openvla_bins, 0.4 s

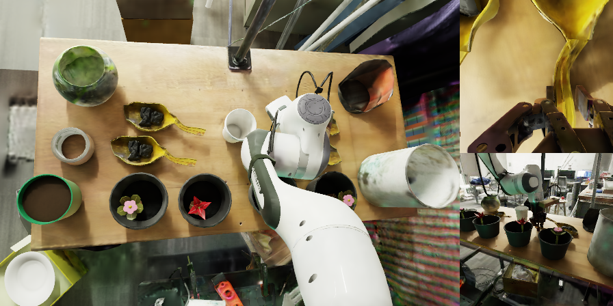R 155 -30 894, -3 17 98, -24 95 -18, 27. Camera 842, 21 -16 -97

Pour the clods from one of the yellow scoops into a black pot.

128 128 128 128 128 128 1
